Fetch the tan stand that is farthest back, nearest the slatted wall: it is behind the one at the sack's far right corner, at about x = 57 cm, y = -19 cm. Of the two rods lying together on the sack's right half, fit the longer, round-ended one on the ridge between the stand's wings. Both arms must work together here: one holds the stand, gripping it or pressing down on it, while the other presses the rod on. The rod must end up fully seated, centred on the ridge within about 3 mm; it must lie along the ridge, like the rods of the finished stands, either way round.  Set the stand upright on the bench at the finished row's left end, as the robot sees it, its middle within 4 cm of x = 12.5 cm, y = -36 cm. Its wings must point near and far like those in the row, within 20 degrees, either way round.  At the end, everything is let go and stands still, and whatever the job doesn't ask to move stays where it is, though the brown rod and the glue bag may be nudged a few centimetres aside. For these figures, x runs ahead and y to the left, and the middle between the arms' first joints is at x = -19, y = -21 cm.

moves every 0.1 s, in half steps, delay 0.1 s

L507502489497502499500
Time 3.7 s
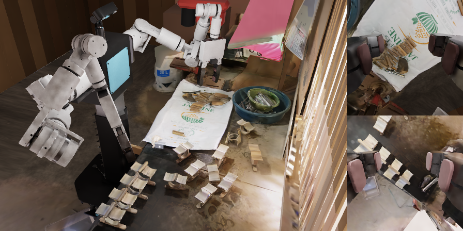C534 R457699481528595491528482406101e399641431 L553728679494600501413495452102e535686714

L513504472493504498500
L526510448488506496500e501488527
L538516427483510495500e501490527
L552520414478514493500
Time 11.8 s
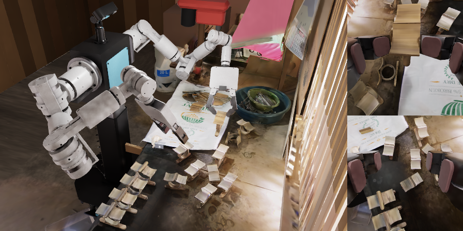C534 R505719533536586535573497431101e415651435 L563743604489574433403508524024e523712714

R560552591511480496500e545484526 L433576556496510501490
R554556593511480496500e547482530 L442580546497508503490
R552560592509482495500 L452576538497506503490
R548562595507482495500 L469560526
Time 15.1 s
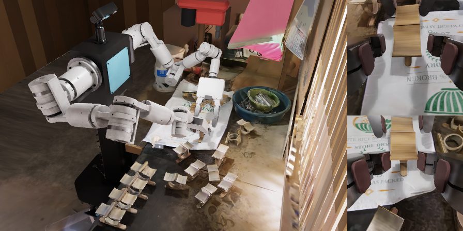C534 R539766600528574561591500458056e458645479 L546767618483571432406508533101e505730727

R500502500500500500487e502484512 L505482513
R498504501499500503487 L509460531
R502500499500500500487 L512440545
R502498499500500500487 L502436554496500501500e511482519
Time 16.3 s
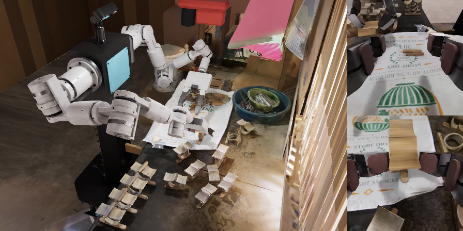C534 R539766599528574561591500458024e459642481 L519758638468543415407503537101e481740738

Re502486512 L457562443477502514500
Re502486512 L469552447482502510500
L475544458487502511500
L486528471492502507500
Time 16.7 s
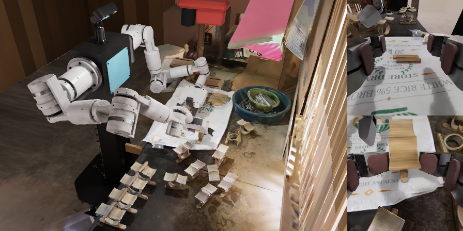C534 R538766600528574561591500458024e459640482 L511770628463527411408500538101e472747729

L491516482495502504500
L495508493
hold
hold
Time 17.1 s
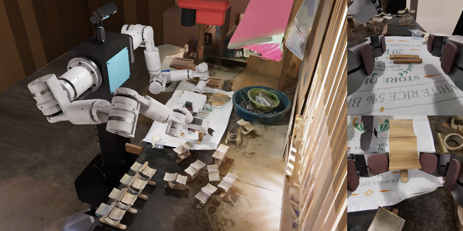C534 R538766600528574561591501458024e459640482 L509773625461523411408499539101e471748727

hold
hold
L498508494
L498518488499498498500
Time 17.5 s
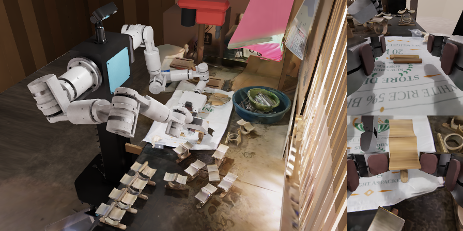C534 R538766600528574561591501458024e459640482 L509773625462523411408500539101e471748727

L494526483499498496500
L491532480497498497500
L492526484497500497500
L496518489
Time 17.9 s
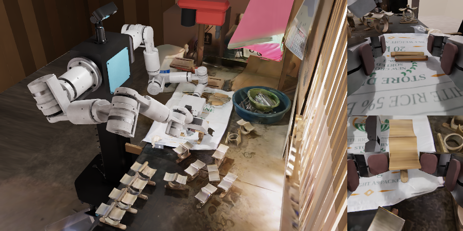C534 R538766600528574561591501458024e459640482 L508778621463522410408503538101e469749725

L498510494
hold
hold
hold
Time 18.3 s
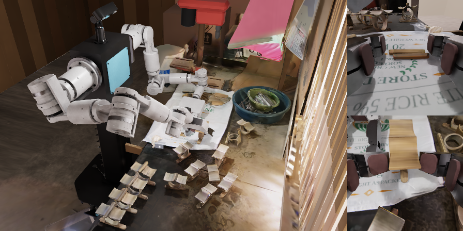C534 R538766600528574561591501458024e459640482 L508780620463522410408503538101e468749724

L500504500
L498510501
L497512503502498499500
L497512503
L498508501
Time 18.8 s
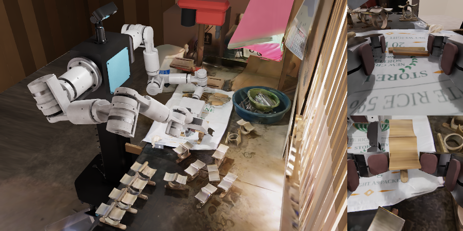C534 R538766600528574561591501458024e459640482 L508782620464523410408503538101e468749724

hold
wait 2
L502502499
L504502499
L506502498
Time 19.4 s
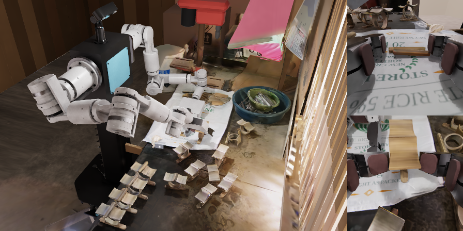C534 R538766600528574561591501458024e459640482 L508782620464522409407504538101e468749724

L506500498
L500496500
L497492503
L493496505
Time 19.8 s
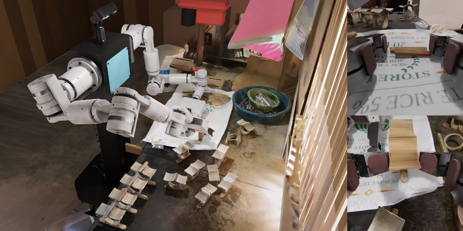C534 R538766600528574561591501458024e459640482 L508782620464523410407504538101e468749724

L491498503
L494504502
L498510501
L500508500
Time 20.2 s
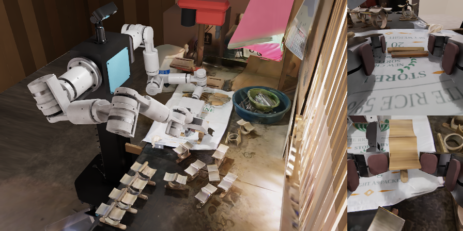C534 R538766600528574561591501458024e459640482 L507782620464523410408504538101e467749724

L500506500
L500504500
hold
hold
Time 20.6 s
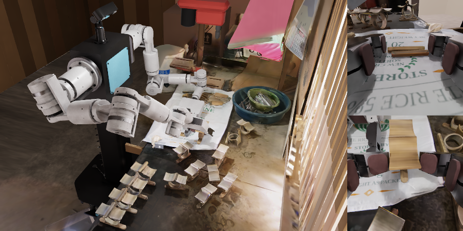C534 R538766600528574561591501458024e459640482 L507782620464522409408505538100e467749724

hold
L501502502500498500472
L500502500500498500472
hold
L501502502501500502512
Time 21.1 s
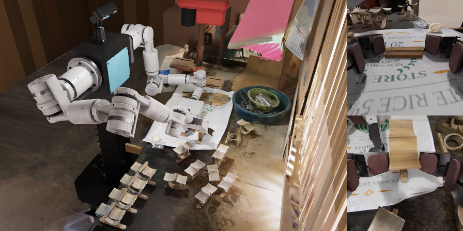C534 R538766600528574561591501458024e459640482 L507782620464522409407505538070e466750724

hold
L500500500501500502505
hold
hold
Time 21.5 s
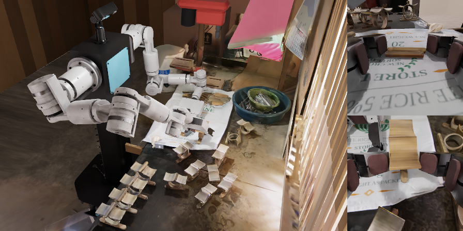C534 R538766600528574561591501458024e459640482 L507782620465522409407505537075e466749724

hold
hold
hold
hold
